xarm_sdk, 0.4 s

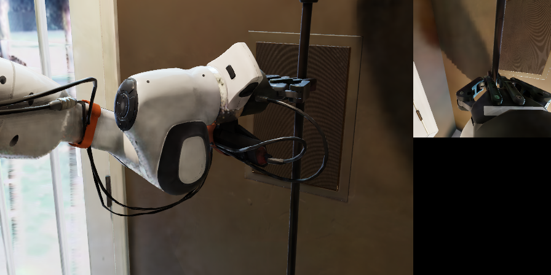R 624 158 1441, 96 27 -2, -27 96 0, 18. Camera 186 -543 1591, 33 90 -29, 94 -34 0
arm.set_servo_cartesian([623.9, 157.8, 1440.9, 165.9, 88.9, -178.6])
arm.set_gripper_position(166)

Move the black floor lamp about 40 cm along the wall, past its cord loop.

arm.set_servo_cartesian([624.5, 157.5, 1448.6, -47.9, 89.7, -32.3])
arm.set_gripper_position(1)
